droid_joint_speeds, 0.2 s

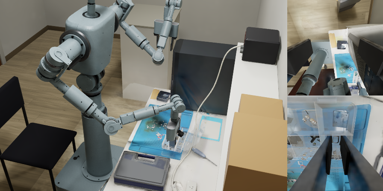R joints 148 -92 -129 -56 29 100 33, 505 -104 26, 0 0 -100, 1 -100 0, 14. L joints 27 103 48 120 -103 138 -1, 267 484 312, -3 -2 -100, 100 -3 -3, 88. Camera 836 -1473 1315, -28 77 -56, 94 34 0

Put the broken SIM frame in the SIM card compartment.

[-0.01, 0.00, 0.01, 0.00, -0.02, 0.00, 0.00, 0.83, 0.00, 0.00, 0.00, 0.00, 0.00, 0.00, 0.00, 0.00]
